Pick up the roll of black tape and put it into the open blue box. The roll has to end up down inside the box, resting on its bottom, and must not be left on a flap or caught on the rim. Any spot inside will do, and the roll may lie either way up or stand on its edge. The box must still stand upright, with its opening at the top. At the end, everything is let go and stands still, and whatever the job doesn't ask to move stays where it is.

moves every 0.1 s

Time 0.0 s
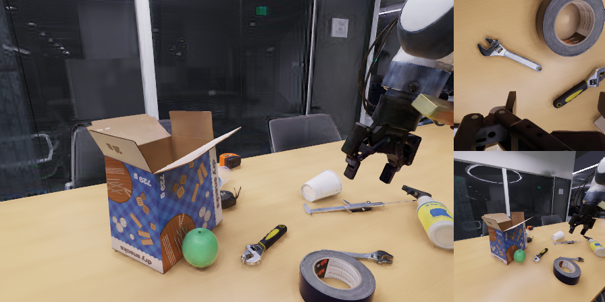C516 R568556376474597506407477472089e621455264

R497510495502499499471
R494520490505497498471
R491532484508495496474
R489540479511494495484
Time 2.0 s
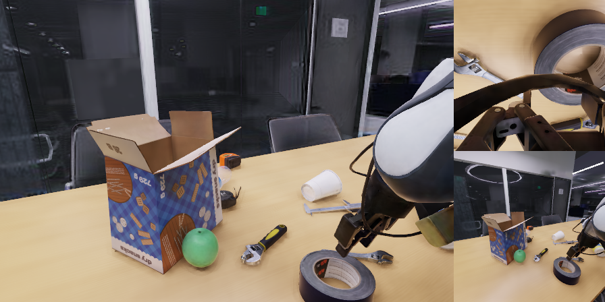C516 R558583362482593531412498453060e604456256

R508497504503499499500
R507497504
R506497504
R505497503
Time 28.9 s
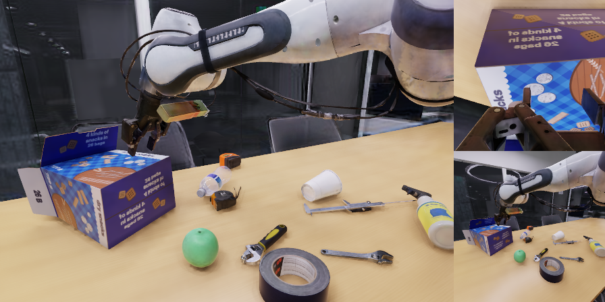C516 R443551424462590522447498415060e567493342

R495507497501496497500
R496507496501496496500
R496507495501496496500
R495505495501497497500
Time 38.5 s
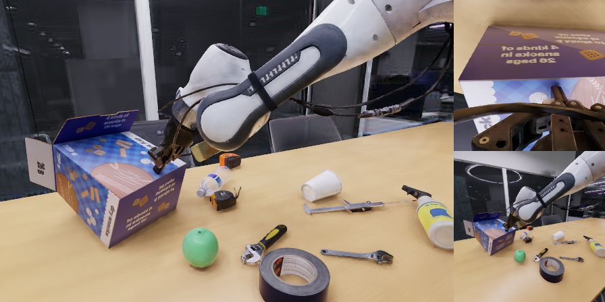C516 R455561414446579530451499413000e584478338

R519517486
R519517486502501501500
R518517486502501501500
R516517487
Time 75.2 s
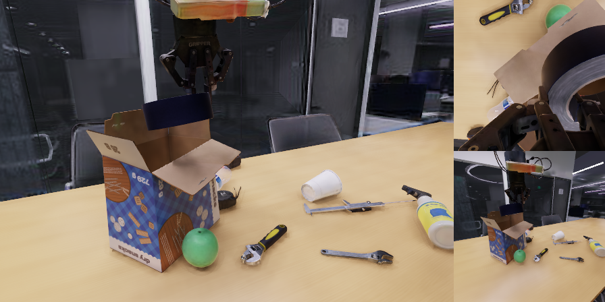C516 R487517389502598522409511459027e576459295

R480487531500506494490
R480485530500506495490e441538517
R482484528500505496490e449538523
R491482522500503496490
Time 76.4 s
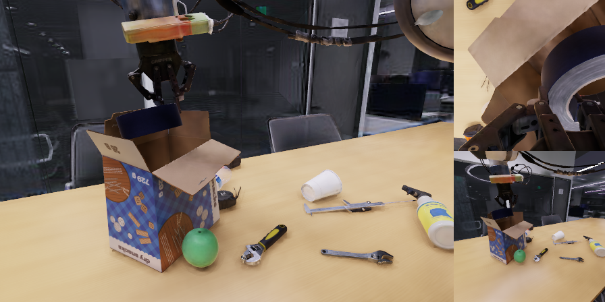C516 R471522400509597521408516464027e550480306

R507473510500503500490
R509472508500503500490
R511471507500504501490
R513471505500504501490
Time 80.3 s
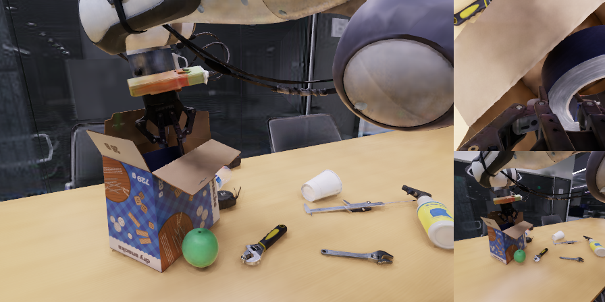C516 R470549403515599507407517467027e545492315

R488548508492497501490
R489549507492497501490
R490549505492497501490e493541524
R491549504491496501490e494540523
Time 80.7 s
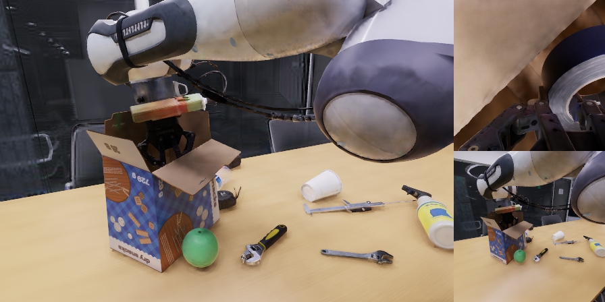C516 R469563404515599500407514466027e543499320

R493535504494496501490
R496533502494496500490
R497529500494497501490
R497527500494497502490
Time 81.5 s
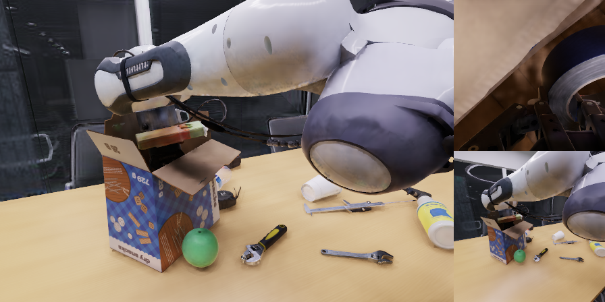C516 R469577404516598494408513463027e541507323

R497518499495498503490
R497517499495498503490
R498517499495498503490
R498516499495498503490
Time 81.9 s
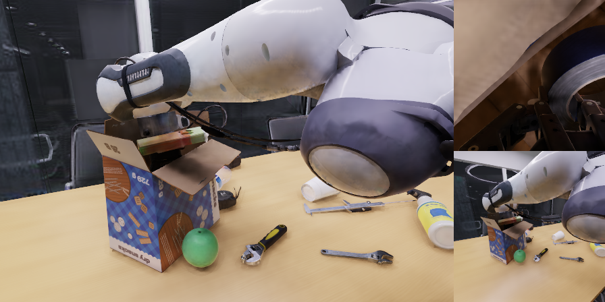C516 R469580404516598492408512463027e541508323

R498516498495498503490
R497513499495498503490
R497510499496498503490
R497507500496498503490e501506504
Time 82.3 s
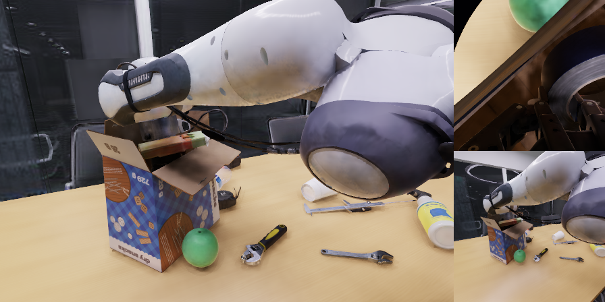C516 R469583404516598491408511462027e541508323

R497506500496498503490
R497506500497498503490
R498506500497498502490
R499505501
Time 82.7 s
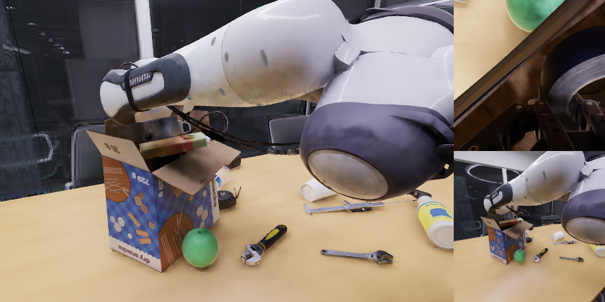C516 R469583403514598489408508461027e541508323

R500504501
hold
hold
hold
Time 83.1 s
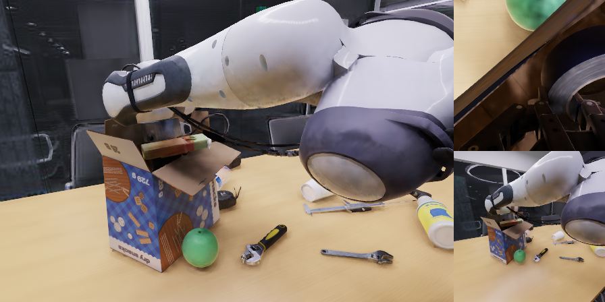C516 R468584404513599489408507461027e541509324

hold
hold
hold
hold
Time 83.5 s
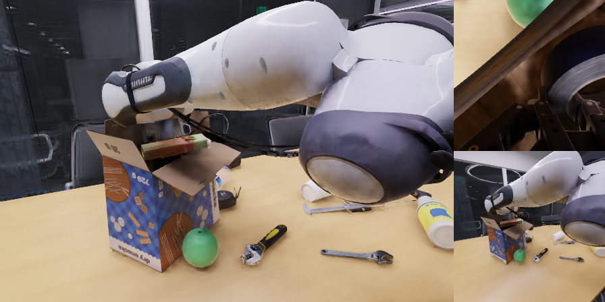C516 R468584404513598489409508460027e541510324

hold
hold
R500499499500501500521
R500499499500501500521
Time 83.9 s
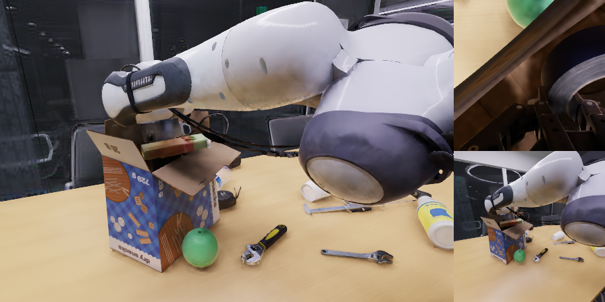C516 R468584404513598488409508460031e541510324

R500499499500501500521
R501500499500501500513
R501501499
R501501499
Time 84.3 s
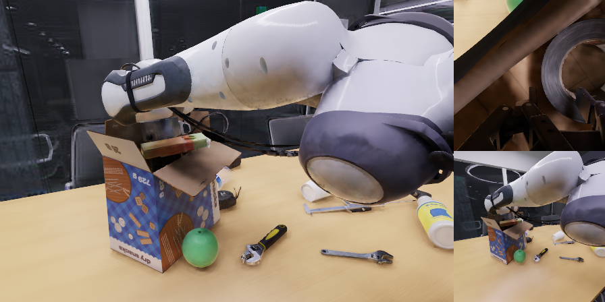C516 R468584404513598489409508460049e541510324

R501501499
R501501499
R501501499
R501501499
R501501499
hold
R499494500
R498487501502500500500
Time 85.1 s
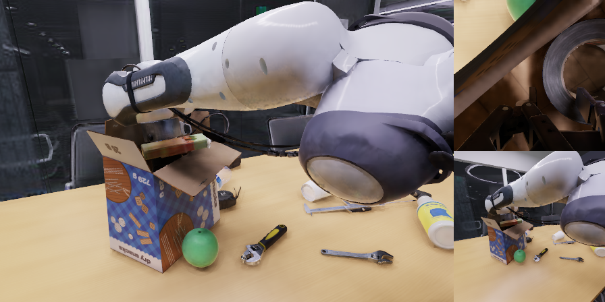C516 R469584404513598488408508461049e541510324

R496474502504500499500
R495463504506500499500
R497453504507500498500
R499448504508500497500
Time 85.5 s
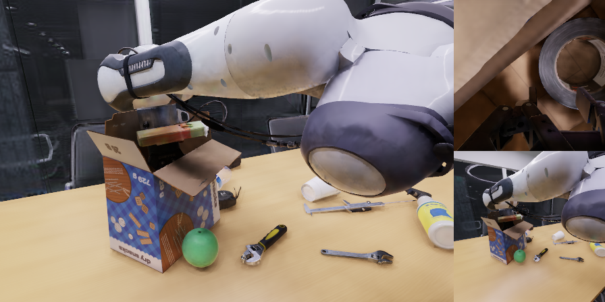C516 R467575405512599492408508462049e542507324

R502441503510500497500
R504436502511500498500
R506432499511500498500
R509431495510500499500
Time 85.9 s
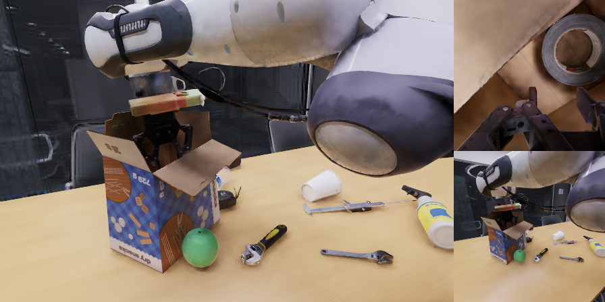C516 R467556406512599503408513464049e543500320

R513431493509500499500
R515433492509500500500
R516434491508501500500e507466469
R515436491508501501500e507470472
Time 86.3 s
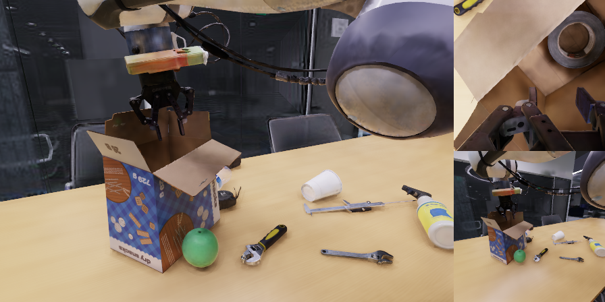C516 R469534404511599512407515466049e545491314

R514436492508500501500
R510438493507499501500
R508458496505499500500
R507476500503499499500
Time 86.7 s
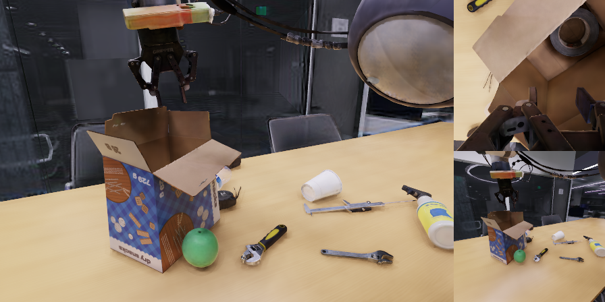C516 R471517402508598518407513467049e547485309

R505491503502499498500
R503499504502499497500
R503500504502499497500
R502500504502499497500
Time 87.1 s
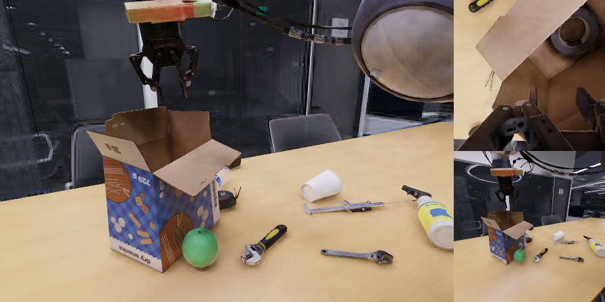C516 R472516402508598518406514467049e548484309

R502500503502499497500
R500500503502499498500
R499500502
hold
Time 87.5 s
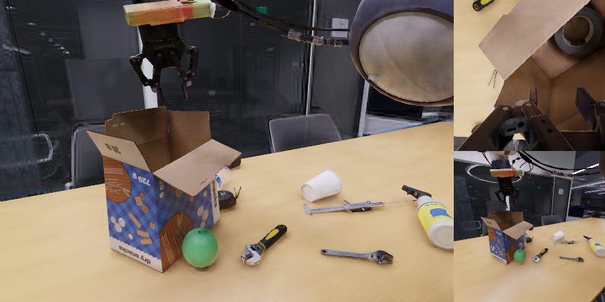C516 R472516402510598520407516467049e547485309

hold
R500499502
R501499502
hold
hold
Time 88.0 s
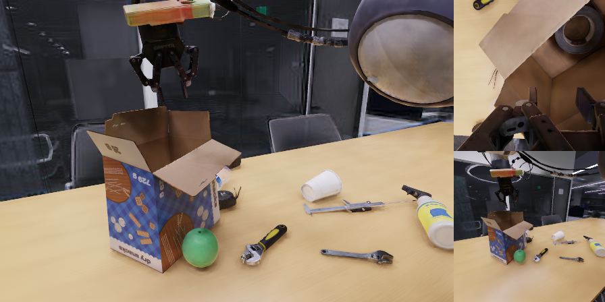C516 R472516402510597520407516467049e547485309

hold
hold
hold
hold
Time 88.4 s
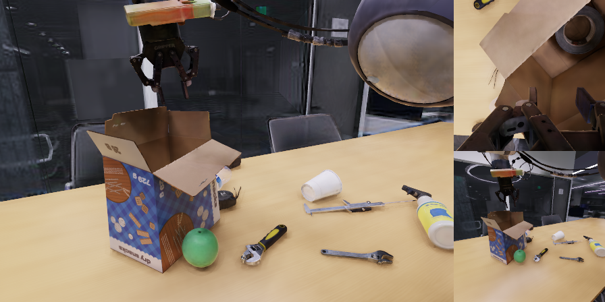C516 R473516402510597520407516467049e547485309

hold
hold
hold
hold
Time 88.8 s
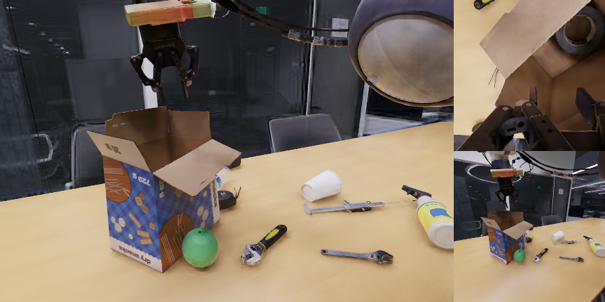C516 R473516403510597520407516467049e547485309

hold
hold
hold
hold
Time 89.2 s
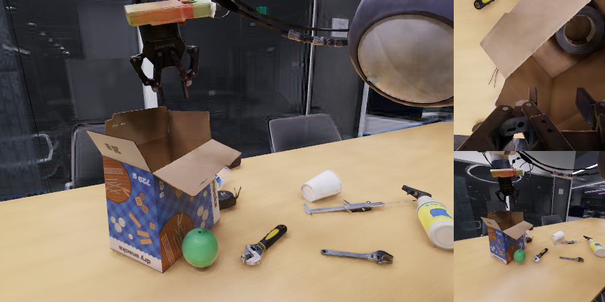C516 R473516403510597520407516467049e547485309

done
